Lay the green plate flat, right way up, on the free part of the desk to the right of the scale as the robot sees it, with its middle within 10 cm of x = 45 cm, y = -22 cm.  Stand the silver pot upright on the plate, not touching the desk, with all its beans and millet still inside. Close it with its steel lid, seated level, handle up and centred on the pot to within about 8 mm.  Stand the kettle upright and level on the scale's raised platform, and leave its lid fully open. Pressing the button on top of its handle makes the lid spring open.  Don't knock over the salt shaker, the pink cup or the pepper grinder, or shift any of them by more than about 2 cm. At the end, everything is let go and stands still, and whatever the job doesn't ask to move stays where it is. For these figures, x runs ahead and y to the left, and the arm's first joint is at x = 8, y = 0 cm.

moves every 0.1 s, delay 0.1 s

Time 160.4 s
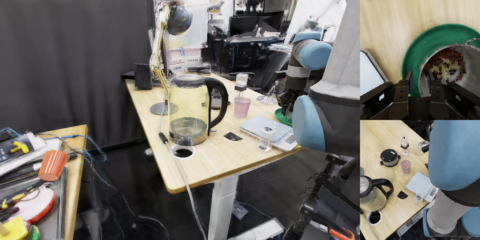C529 R615586419505600500598495519025

hold
R499492500
R499484500
R496471503501502500500
R494465506502503500500
R484469520505511499500
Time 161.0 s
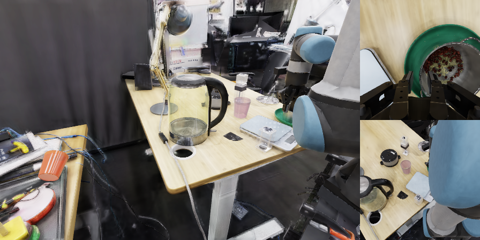C529 R614579419505600500598495517025

R476478531506517499500
R471487547509524500500
R473489554510527500500
R483492561510528500500
R492494563509527499500
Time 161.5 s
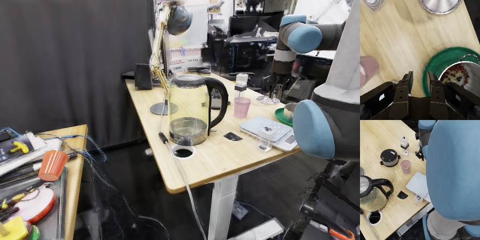C529 R603572438508599511598494481025

R508498563508523500500
R517500562508521500500
R529502558507517500500
R533503555506515499500
R534507548504512499500
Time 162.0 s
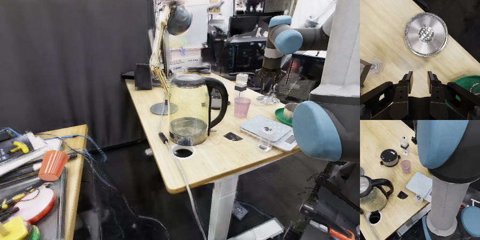C529 R611573465513597519587498451025

R531510544504510500500
R522515530502506500500
R514518519502504500500
R505513507
R503505504
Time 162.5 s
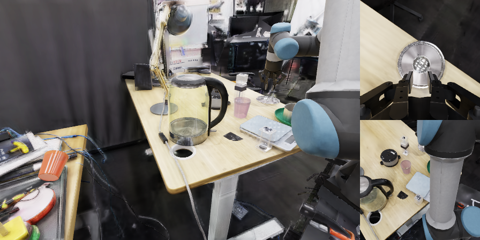C529 R620579478515597521582500442025

hold
hold
R502506502
R503513503
R504523505
R505527505500501500500
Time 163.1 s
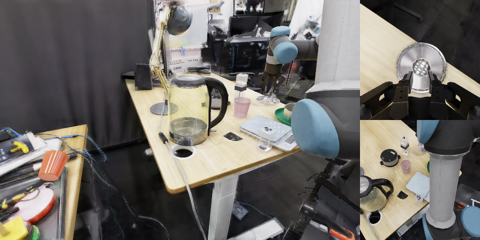C529 R621583479515597521582500442025

R505525504
R504519504
R503513503
R502510503
R502505502
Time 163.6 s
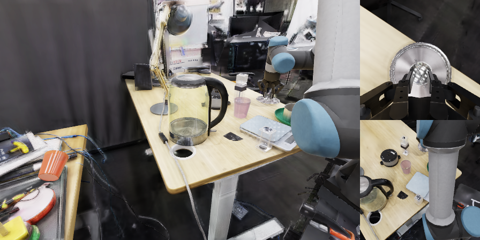C529 R623592480515597521581500441025

R501502502
R501500501500501500475
R500499501500501500475
R500499501500500500476
R500499501500499500491
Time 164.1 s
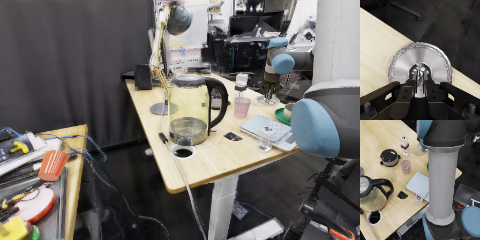C529 R623592480515597520581499441004

hold
hold
hold
R495496495
R490492489
R479483477
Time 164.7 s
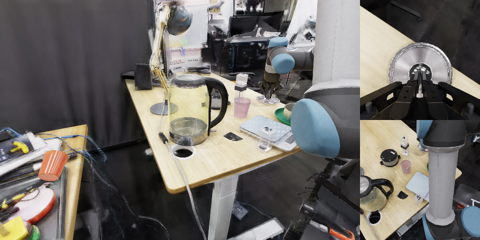C529 R621591479515597520581500441004

R471477468
R467472458
R468470453
R476470447
R482471443500499500496
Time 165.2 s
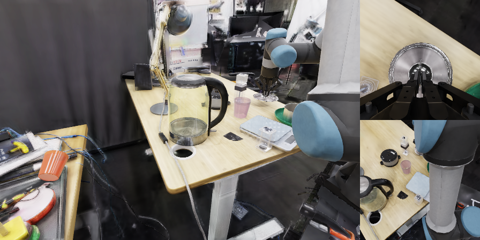C529 R609580461515597520581500441004

R494474439500498500496
R499476438500497500496
R509480438
R514484439500497500496
R521492449
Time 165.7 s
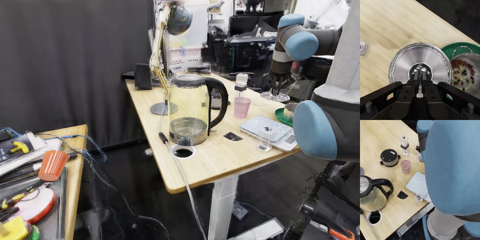C529 R610570434515597521583500444004

R522498458
R520505476
R517508487
R509507497
R504504497
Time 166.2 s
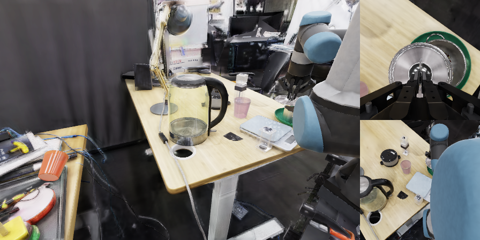C529 R618571423514597521583500445004

R499501498
R499501498
R499501498
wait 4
R507501499501499499496
R515502499502499498496
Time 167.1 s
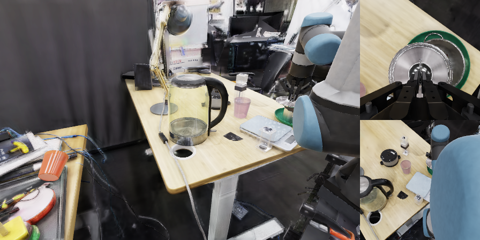C529 R618571423514597521584499445004

R525504498504500497496
R530505498505500497496
R524511497504500498496
R515515497
R505515497
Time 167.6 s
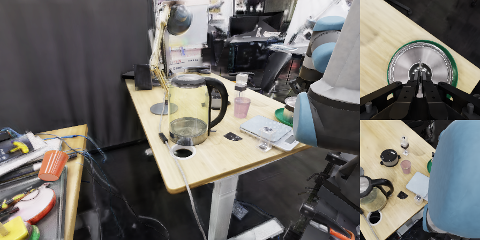C529 R628574422518595527584500446004

R502512498
R499507497
R498504496
R497501495
R496501495
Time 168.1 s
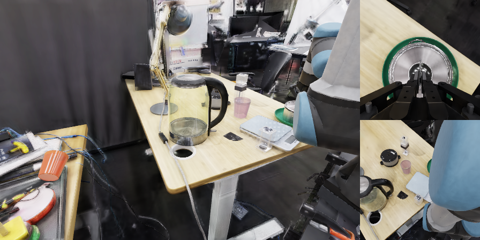C529 R628577421518595527584500446004

R497501496500500500517
R498501498500500500517
R500500499500500500517
R500500500500500500506
hold
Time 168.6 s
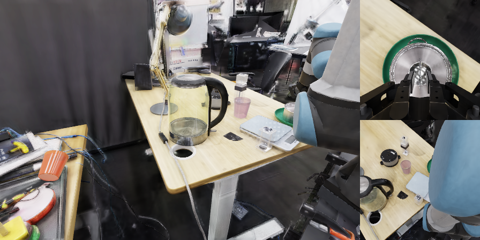C529 R628577420518595527584500446021

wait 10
R498491497
R497482495
R486466491500494500534
R477457490500487499534
R459455490501474499532
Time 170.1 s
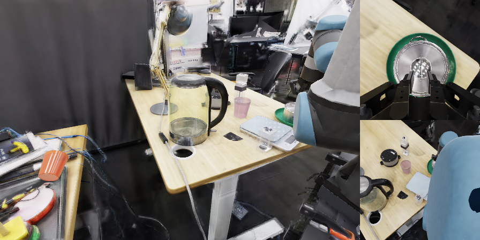C529 R623568416516595527587499451035

R450460492501465500520
R441464492501459500508
R441464492501458500500
R439466491501458500500
R439467490501458500500
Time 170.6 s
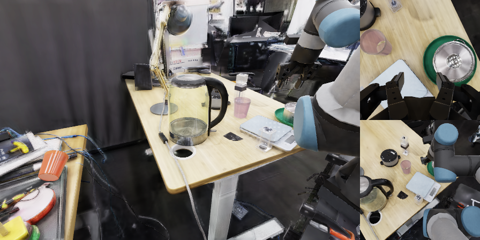C529 R598552412497595531600500510055

R438468489501459500500
R438469489501459500500
R438471488501460500500
R437472488501460500500
R437474486501461500500
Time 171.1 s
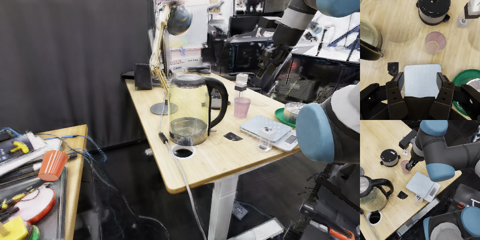C529 R570539406479595524574499567055

R436475486500461500500
R436477485500462500500
R436478486500462500500
R443483487500467501500
R449488488500471501500
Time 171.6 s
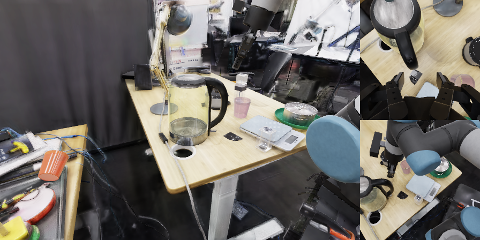C529 R542529399469595508523500597055

R464502492500482500500
R475512496501490500500
R490512499
R496505500
hold
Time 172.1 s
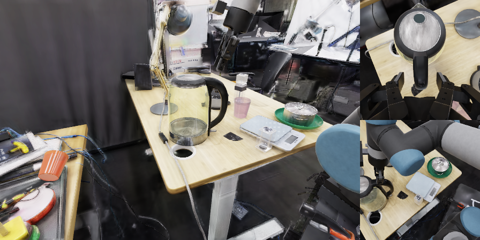C529 R532532397468595503507499600055

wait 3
R498506500
R496512500500499500500
R493522501
R491527501500498500500
R492526501
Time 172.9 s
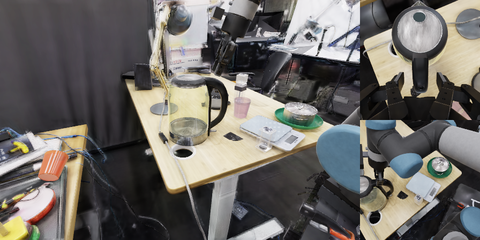C529 R530538398468595503505499600055

R494521500
R496514500
R496511499
R498506499
R499504499
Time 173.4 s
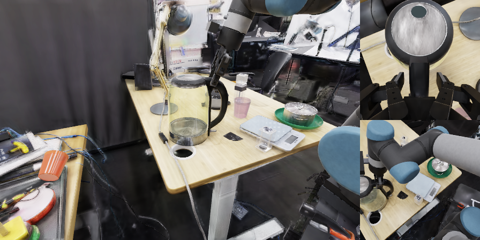C529 R527544398468595502505499600055

R500502499499499500460
R500501499499499500460
R500501500500499500460
R500500501500500500462
R500500501500500500468
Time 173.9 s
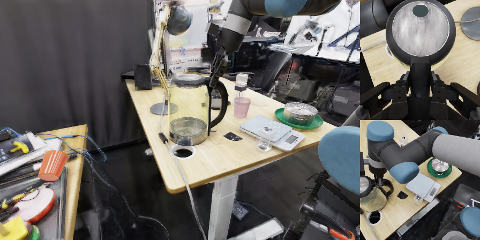C529 R527545398468595502504499600032

R500500500500500500468
R500500500500500500468
hold
R495495500
R489490500
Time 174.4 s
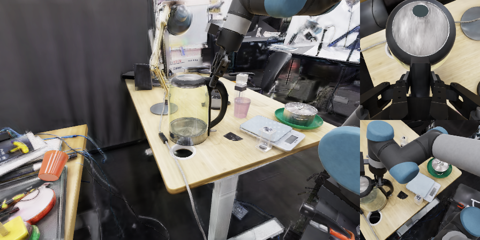C529 R527544398468595501504500600032

R479484501
R474481501
R471475502
R473471502
R481463502
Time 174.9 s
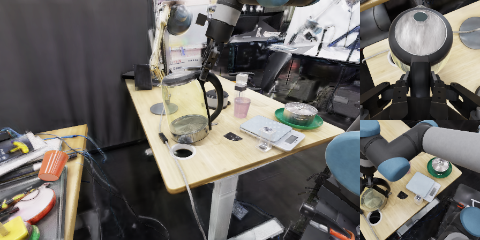C529 R517536398468595501504500600032

R489457502
R506458502
R517463502501501500490
R536474502
R546480502502502501490
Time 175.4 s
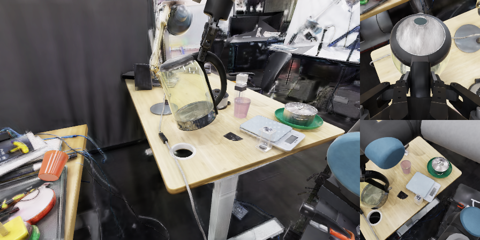C529 R520521398469595501505501600032

R555485503502502501490
R555487504501503501490
R556489505
R556490505
R556491506501501500490
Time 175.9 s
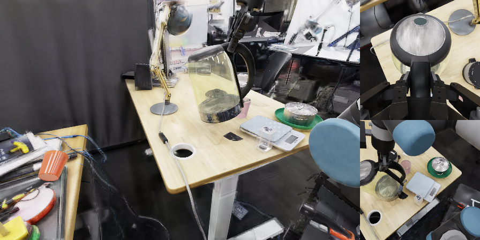C529 R546517400468595502508500600032

R556492507501502500490
R555494508
R555496507501502501490
R546504505
R539511502
